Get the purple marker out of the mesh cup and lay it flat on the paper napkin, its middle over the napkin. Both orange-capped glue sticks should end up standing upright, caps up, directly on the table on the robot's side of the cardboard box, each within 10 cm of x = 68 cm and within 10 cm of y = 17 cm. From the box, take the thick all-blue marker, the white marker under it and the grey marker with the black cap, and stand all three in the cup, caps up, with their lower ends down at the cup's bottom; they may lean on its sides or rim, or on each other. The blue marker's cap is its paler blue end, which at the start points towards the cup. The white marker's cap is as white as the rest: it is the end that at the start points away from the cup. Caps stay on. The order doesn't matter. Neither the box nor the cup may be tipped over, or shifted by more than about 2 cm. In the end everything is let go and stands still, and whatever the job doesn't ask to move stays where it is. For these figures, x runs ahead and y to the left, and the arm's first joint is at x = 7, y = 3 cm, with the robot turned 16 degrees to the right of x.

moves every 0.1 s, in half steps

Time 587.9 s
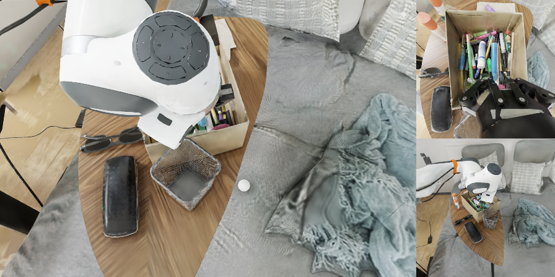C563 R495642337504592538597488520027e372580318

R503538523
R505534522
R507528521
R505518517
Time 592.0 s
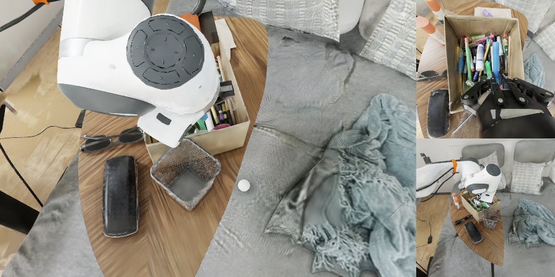C563 R496640338507591541597484519017e371578317

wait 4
R495466493492498492490
R495432489487492484490
R493406479476486473490
R492394466468484466490
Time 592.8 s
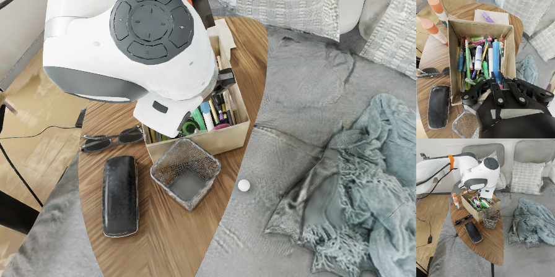C563 R497634338510591540595479522017e369576318

R487410453461482464490
R483430444459480465490
R483452438457480466490
R483466433456480467490
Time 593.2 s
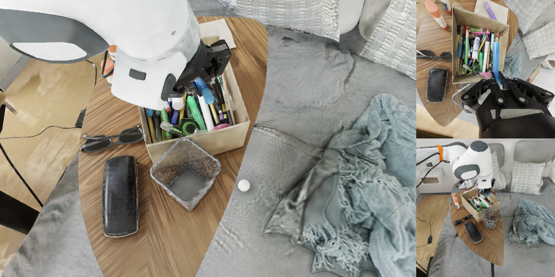C563 R498618332526593525587466536017e360564320

R482474432454480467490
R480476432454480467490
R479476435455480469490
R477474436453480470490
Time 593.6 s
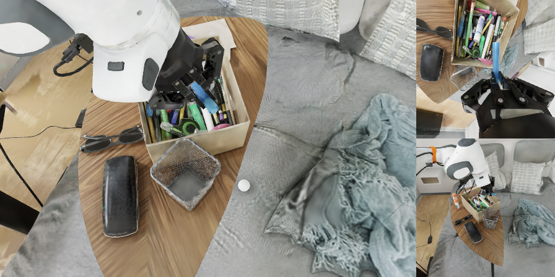C563 R499614323539592509577462551017e353557321

R478476438453480470490
R478478438451480471490
R477482440452480473490
R478484442450480473490
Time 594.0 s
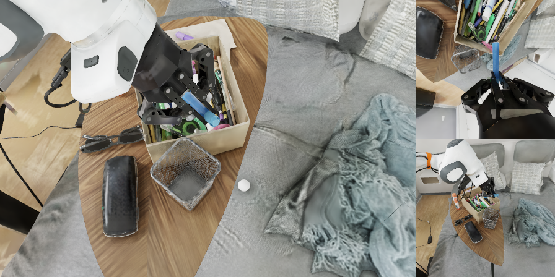C563 R499610313551585493567465565017e347552322

R479490444451478475490
R478494446451478475490
R478504446450478478490
R477512449450480478490
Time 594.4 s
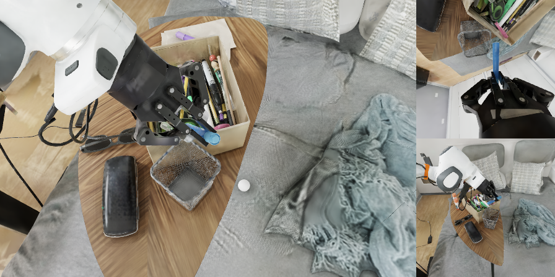C563 R499609302562575477558476578017e343549322

R474532459457482479490
R473550472462484481490
R472574494475488487490
R471584514488490492490
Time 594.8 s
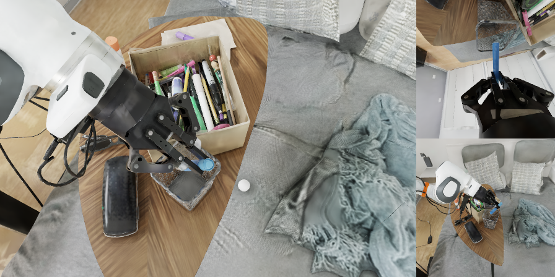C563 R497617295568565466553488584017e342549323

R478568526498492494490
R484564530501492497490
R488556529501492497490
R490554528501494497490
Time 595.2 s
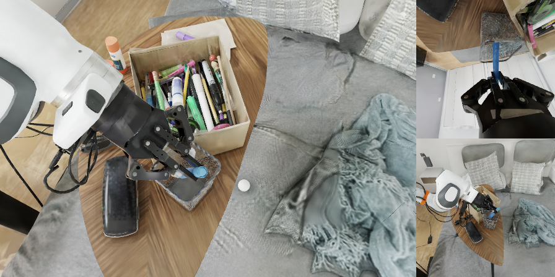C563 R495625296569564466552489585017e344550324

R491548525503494497490
R491544525503494497490
R491538525503492497490
R491534525503492497490
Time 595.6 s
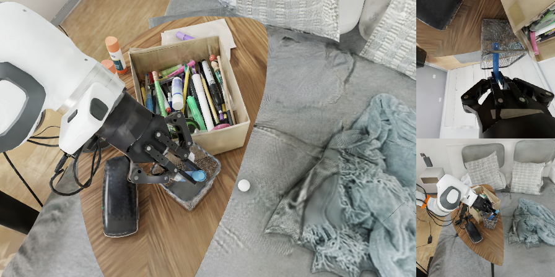C563 R495630296569563465552489584016e346551325

R491532525504492498490
R492528523502492499490
R491528525502492499490
R491528525502492499490
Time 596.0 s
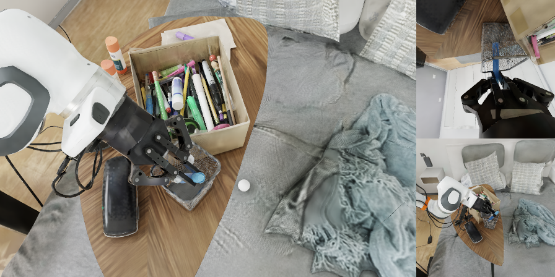C563 R494633296569563465552489585016e347552326

R491528525504492498490
R492524523504492498490
R492518523504492498490
R492514523504492498514
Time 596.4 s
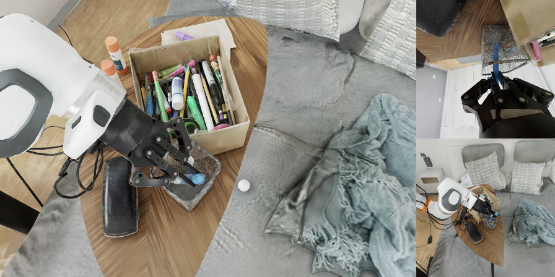C563 R494635296569563465552489584016e348552327

R492512523504492498507
R492512523504492498507
R492512518503494501500
R494510511
